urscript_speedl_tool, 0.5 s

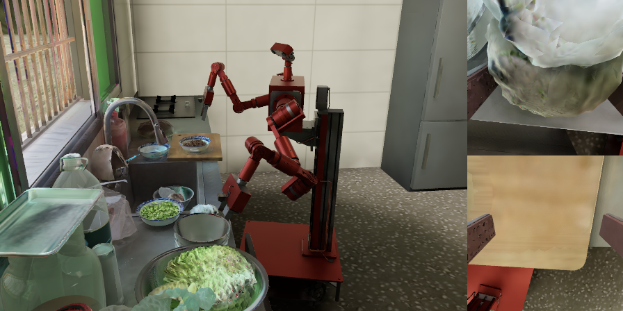R -185 626 2411, -26 96 -3, -13 0 99, 94. L -55 738 1312, -48 87 -10, -21 0 98, 79. Base. Head 31 46. Camera 784, 0 34 94, 100 0 0

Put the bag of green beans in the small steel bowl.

speedl(in_tool([0.000, 0.000, 0.000, 0.00, 0.00, 0.00]), a=5) # right
rq_move(0) # right
speedl(in_tool([0.095, 0.025, -0.150, 0.00, 0.00, 0.00]), a=5) # left
rq_move(150) # left
set_base([0.000, 0.000, 0.000])
set_head([0.00, 0.00])
